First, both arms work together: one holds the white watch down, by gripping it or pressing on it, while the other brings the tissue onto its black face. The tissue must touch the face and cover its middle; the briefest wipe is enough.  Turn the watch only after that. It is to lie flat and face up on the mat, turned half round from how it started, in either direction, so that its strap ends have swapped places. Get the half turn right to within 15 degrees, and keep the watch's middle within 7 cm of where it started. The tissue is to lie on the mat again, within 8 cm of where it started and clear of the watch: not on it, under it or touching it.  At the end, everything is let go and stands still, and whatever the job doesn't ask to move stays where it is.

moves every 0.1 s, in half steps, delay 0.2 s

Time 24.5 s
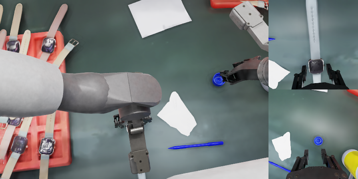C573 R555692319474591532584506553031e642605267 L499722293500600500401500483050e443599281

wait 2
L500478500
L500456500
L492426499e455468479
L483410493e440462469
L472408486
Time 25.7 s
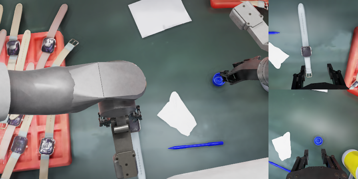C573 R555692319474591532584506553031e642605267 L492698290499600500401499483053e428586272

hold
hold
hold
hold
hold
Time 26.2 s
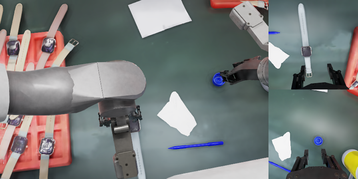C573 R555692319474591532584506553031e642605267 L492698290500600500401500483053e428587272

hold
hold
hold
hold
hold
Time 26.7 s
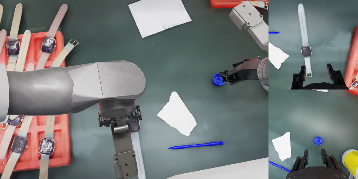C573 R555692319474591532584506553031e642605267 L492698290500600500401500483053e428587272

hold
hold
hold
hold
hold
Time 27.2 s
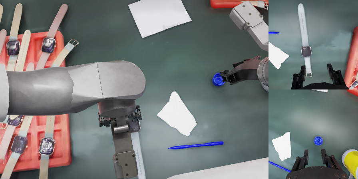C573 R555692319474591532584506553031e642605267 L492698290500600500401500483053e427587272

done
